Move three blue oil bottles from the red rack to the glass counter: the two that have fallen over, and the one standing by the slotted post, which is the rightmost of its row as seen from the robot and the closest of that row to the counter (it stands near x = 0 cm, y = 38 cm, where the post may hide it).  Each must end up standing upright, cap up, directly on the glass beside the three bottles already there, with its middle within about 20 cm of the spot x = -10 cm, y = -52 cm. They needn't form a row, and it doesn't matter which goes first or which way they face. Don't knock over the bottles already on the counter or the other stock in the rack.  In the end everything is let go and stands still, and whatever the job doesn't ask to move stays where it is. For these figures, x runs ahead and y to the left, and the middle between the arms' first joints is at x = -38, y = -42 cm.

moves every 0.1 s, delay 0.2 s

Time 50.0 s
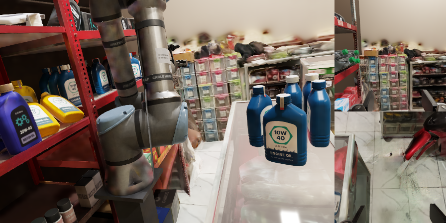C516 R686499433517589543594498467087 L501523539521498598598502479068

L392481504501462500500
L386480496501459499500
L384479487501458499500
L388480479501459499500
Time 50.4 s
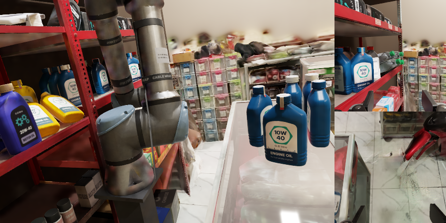C516 R686499433517589543594498467087 L475519543488497599599502512068

L397481472501461499500
L409482468501465499500
L422484467501469499500
L436487469501474499500
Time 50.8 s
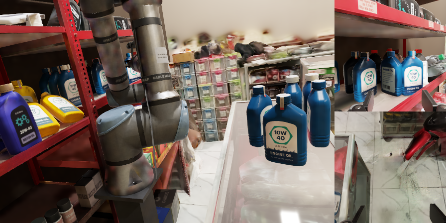C516 R686499433517589543594498467087 L448515538455497589589501545068

L451489474501479500500
L465492480501485500500
L478495487501490500500
L488497492500494500500
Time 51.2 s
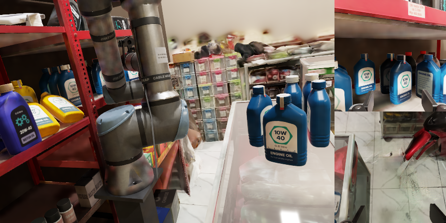C516 R686499433517589543594498467087 L432511531436497577577500564068

L494498496500497500500
L497498498
L499498499
hold
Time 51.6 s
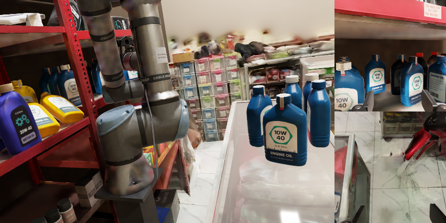C516 R686499433517589543594498467087 L428511529431497573573500569068

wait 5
L493500503500497500500
L475498508500490500500
L449496515500480501500
L423496519500469501500
